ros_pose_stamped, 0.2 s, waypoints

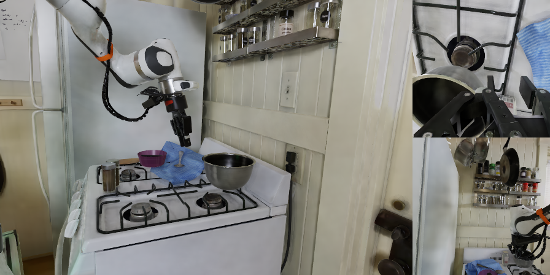R 566 41 184, 15 -23 -96, 22 96 -19, 35. Camera 74 -656 361, 63 75 -18, 77 -64 4
pose: {position: {x: 0.5663, y: 0.0414, z: 0.1839}, orientation: {x: 0.103, y: 0.985, z: -0.106, w: 0.085}}
gripper: {position: 0.0348}

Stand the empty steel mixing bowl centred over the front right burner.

pose: {position: {x: 0.6043, y: 0.0273, z: 0.1842}, orientation: {x: 0.080, y: 0.991, z: -0.095, w: 0.043}}
